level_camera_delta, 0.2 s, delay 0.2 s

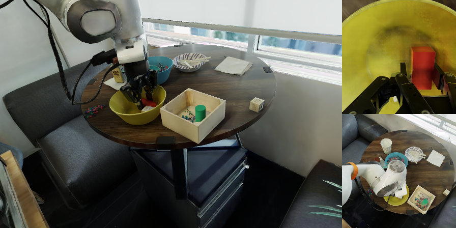R -126 354 531, 0 100 -3, 60 2 80, 41. Camera 386, -7 61 79, 99 12 0

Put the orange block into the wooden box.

R503506506503500501460
